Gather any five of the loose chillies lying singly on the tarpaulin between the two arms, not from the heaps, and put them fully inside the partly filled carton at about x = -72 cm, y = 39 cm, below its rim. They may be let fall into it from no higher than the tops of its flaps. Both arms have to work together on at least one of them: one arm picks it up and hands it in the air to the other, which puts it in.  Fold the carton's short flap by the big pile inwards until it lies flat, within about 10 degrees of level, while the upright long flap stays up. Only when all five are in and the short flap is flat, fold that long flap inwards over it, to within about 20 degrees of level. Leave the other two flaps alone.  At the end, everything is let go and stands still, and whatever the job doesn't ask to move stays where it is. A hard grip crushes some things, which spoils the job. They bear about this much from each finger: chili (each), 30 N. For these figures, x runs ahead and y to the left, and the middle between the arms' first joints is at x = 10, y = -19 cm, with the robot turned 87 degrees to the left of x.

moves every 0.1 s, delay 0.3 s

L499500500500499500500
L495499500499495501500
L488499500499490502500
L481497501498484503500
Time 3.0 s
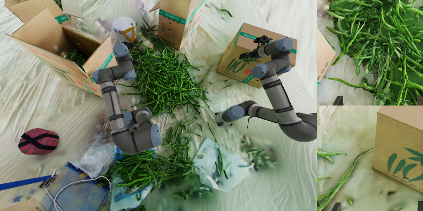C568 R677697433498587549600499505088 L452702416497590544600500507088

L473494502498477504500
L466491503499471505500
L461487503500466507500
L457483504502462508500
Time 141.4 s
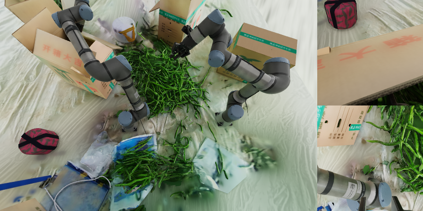C568 R527664399439579489578562513033 L343686443450571450425495566021

L495479483
L495479484
L495480483
L495481482
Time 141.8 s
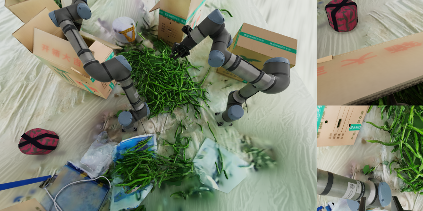C568 R527664399439579489578562513033 L342682440450571450425495566021

L494482481
L494482480
L494483480
L494484480
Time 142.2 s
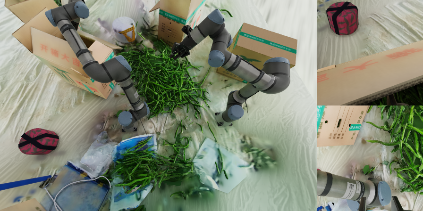C568 R527664399439579489578562513033 L340677436450571450425495566021

L493484479
L493485479
L493486478
L493486478
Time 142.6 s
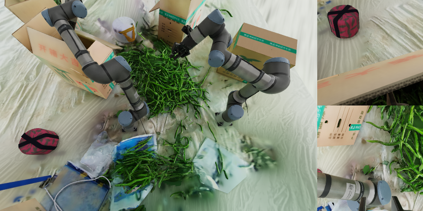C568 R527664399439579489578562513033 L339674432450571450425495566021

L493487478
L493487479
L492488479
L492489478
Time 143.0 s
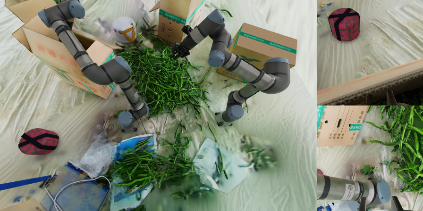C568 R527664399439579489578562513033 L337671427450571450425495566021

L492490477
L492491477
L492492476
L492492477
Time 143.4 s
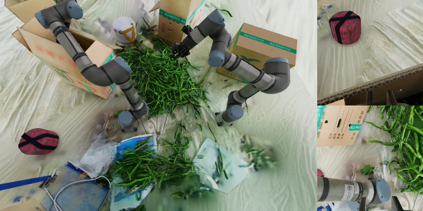C568 R527664399439579489578562513033 L335668422450571450425495566021

L491493477
L491494477
L492495478
L492496479
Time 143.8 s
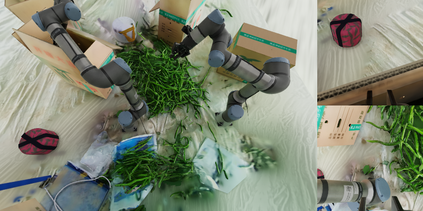C568 R527664399439579489578562513033 L333666417450571450425495566021

L493497480
L494497482
L494498483
L496498487
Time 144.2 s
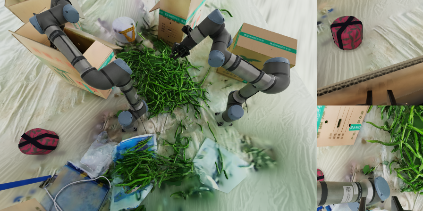C568 R527664399439579489578562513033 L331665412450571450425495566021

L498498493
L500498498
L502499502
L503499505
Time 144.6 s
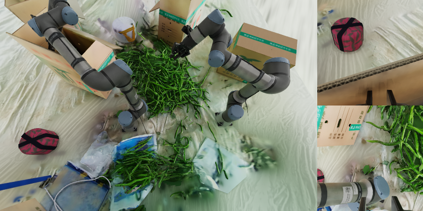C568 R527664399439579489578562513033 L330665409450571450425495566021

L504499506
L503500507
L503499506
L503499506
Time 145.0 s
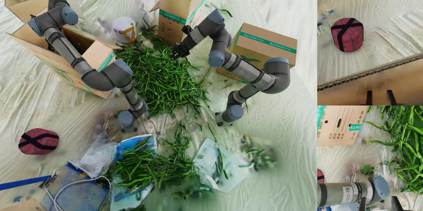C568 R527664399439579489578562513033 L330665409450571450425494566021

L503500505
L503500505
L502500504
L502500504
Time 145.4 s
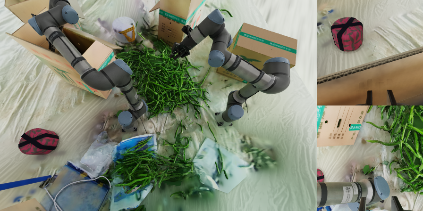C568 R527664399439579489578562513033 L331665411450571450425494566021

L502500504
L502500503
L502500503
L502499503
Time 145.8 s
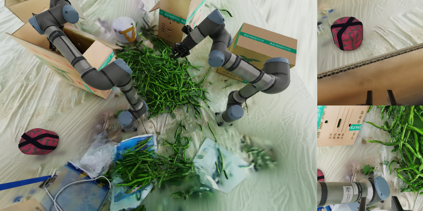C568 R527664399439579489578562513033 L331665412450571450425494566021

L502499503
L502499504
L502500504
L502500503
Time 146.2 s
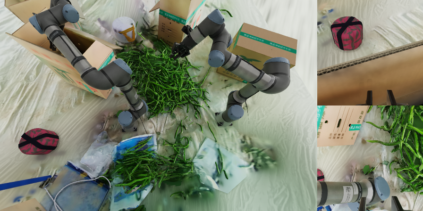C568 R527664399439579489578562513033 L332665413450571450425494566021

L501500502
hold
hold
hold
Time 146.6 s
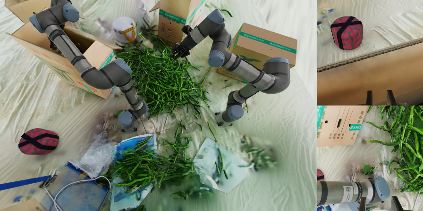C568 R527664399439579489578562513033 L332665414450571450425494566021

hold
L508507506502501499500
L528525521509503496500
L556549541518505491500
L586570558526508486500
L575560550522507488500
L590567554525509486500
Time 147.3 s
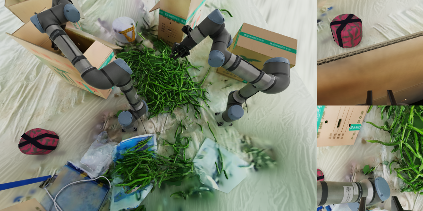C568 R527664399439579489578562513033 L336668417451574453426493567021

L592564550524510485500
L583556542521509487500
L562541530516507490500
L540525518510504494500
